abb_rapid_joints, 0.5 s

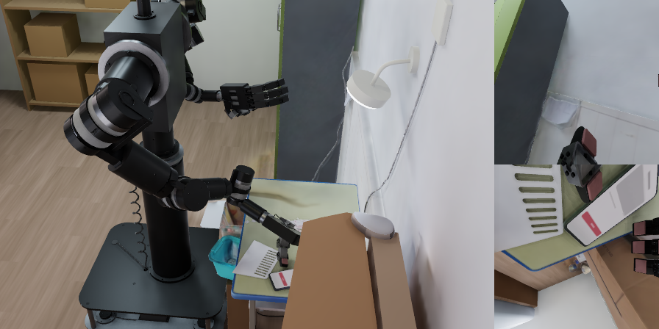R joints 131 -106 -144 -31 -64 77 68, 502 -336 31, 58 -2 -81, 16 -98 14, 94, tips -32 87 165, 14 187 209, 9 213 185, 12 233 155. L joints 81 39 158 107 112 -53 127, 351 471 261, 79 -2 -61, -61 -2 -79, 122, tips -34 -91 164, 69 -223 214, 64 -250 188, 61 -267 155. Camera 503 -1621 1334, -9 82 -56, 99 11 0
T_ROB_R: MoveAbsJ [130.8,-105.8,-143.7,-30.7,-64.1,76.6,67.5], vmax, fine, tool0;
T_ROB_R: g_MoveTo 94.3;
T_ROB_R: Set_thumb [-32.5,87.4,164.8];
T_ROB_R: Set_index [13.7,187.4,208.8];
T_ROB_R: Set_middle [9.4,213.2,184.8];
T_ROB_R: Set_ring [11.9,233.1,155.1];
T_ROB_L: MoveAbsJ [81.3,39.4,158.2,106.7,111.6,-52.5,127.0], vmax, fine, tool0;
T_ROB_L: g_MoveTo 122.0;
T_ROB_L: Set_thumb [-34.4,-91.1,164.0];
T_ROB_L: Set_index [68.9,-223.1,214.2];
T_ROB_L: Set_middle [64.4,-249.8,188.5];
T_ROB_L: Set_ring [61.2,-266.7,154.9];

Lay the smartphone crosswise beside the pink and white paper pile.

T_ROB_R: MoveAbsJ [131.7,-106.9,-144.1,-27.5,-63.8,76.5,69.3], vmax, fine, tool0;
T_ROB_R: Set_thumb [-33.0,87.1,165.0];
T_ROB_R: Set_middle [10.0,213.5,185.1];
T_ROB_R: Set_ring [12.4,233.4,155.4];
T_ROB_L: Set_index [68.7,-223.0,214.1];
T_ROB_L: Set_middle [64.0,-249.7,188.4];
T_ROB_L: Set_ring [60.6,-266.6,154.9];
